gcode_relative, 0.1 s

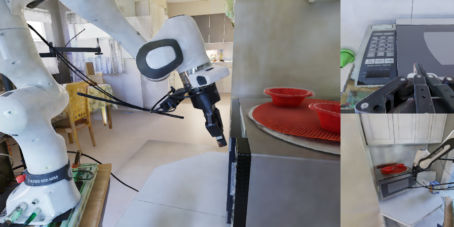R 513 -126 270, 32 -15 -93, 42 91 0, 0. Camera 299 -623 514, 13 95 -29, 99 -15 -3

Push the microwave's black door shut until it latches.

G91 G1 X2.0 Y-1.3 Z-0.1 A0.2 B0.2 C-0.1 S0.0
